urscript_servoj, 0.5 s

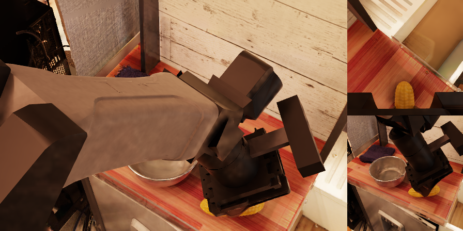R joints -9 95 53 -27 18 38, 311 -77 26, 29 -37 -89, -77 -64 2, 26. Camera 43 -160 608, 49 32 -81, 55 -83 0
servoj([-0.1544, 1.6585, 0.9224, -0.4716, 0.3217, 0.6554])
rq_move(167)

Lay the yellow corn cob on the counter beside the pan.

servoj([-0.1574, 1.6573, 0.9185, -0.4669, 0.3072, 0.6529])
rq_move(255)
